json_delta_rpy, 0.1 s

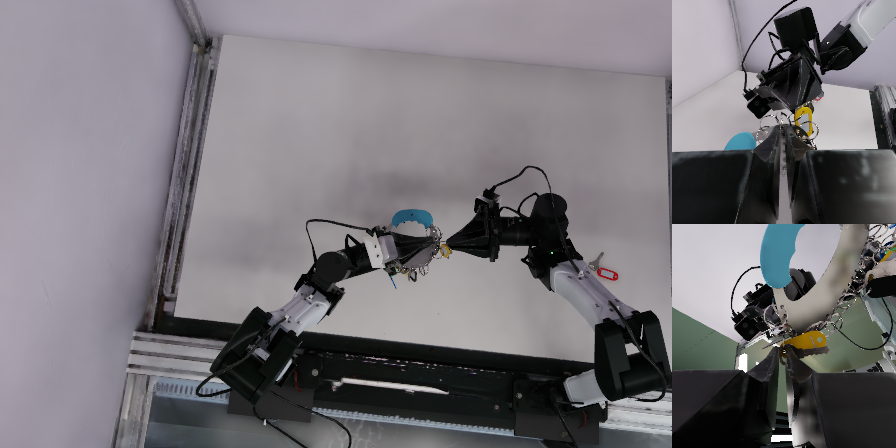R 275 -26 219, -6 99 -10, -56 -11 -82, 2. L 268 30 225, 37 -91 21, -93 -37 0, 2. Camera 11 173 1369, 23 3 -97, 11 -99 0

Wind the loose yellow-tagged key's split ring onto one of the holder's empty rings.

{"right": {"grip": 0.00}, "left": {"grip": 0.00}}
